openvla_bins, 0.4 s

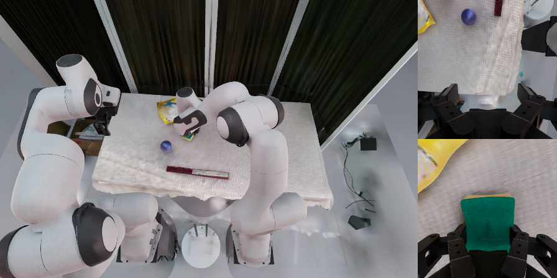R -109 -43 1338, -1 50 87, 92 34 -18, 50. L -391 -59 960, -1 49 87, -1 87 -49, 85. Camera 1165, 1 -49 -87

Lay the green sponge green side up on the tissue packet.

133 115 107 128 128 127 32 128 128 128 128 128 128 255
